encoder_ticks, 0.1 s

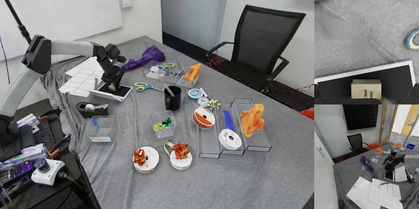R joints 12 147 122 -47 -3 -9, 509 113 24, 29 12 -95, 38 -93 0, 54. Camera 269 -727 623, 40 63 -67, 81 -58 -6
2187,3719,3434,1512,2008,1941,54

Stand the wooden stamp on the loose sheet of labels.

2185,3713,3423,1521,2004,1940,54
